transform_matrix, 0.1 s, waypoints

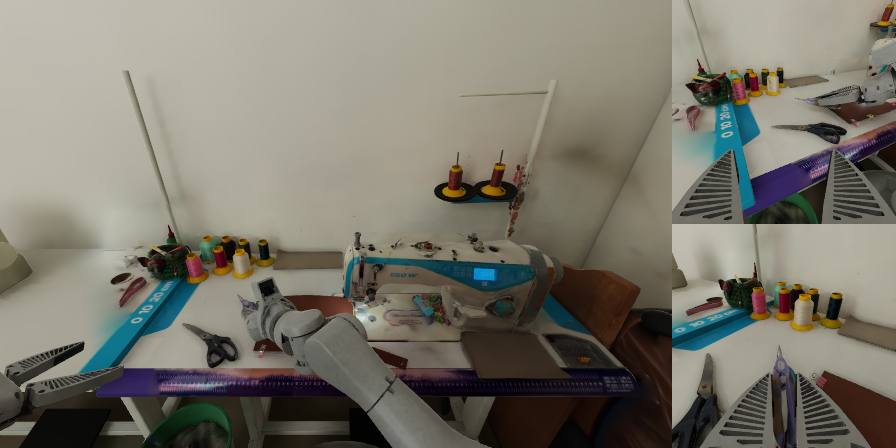R 427 247 50, 70 53 -48, 60 -80 0, 28. L 230 489 109, 80 -37 -47, -42 -91 0, 119. Base. Camera -123 24 582, 89 0 -45, 0 -100 0
right matrix: 0.383 0.604 0.699 0.427 0.287 -0.797 0.532 0.247 0.878 -0.003 -0.478 0.050; gripper: 0.028
left matrix: 0.427 -0.417 0.802 0.230 -0.192 -0.909 -0.370 0.489 0.884 0.004 -0.468 0.109; gripper: 0.119
base: 0.000 0.000 0.000

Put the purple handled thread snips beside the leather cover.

right matrix: 0.392 0.575 0.718 0.432 0.271 -0.818 0.507 0.258 0.879 -0.004 -0.477 0.049; gripper: 0.000
left matrix: 0.431 -0.413 0.803 0.230 -0.195 -0.911 -0.364 0.489 0.881 0.000 -0.473 0.109
base: -0.001 0.000 0.000
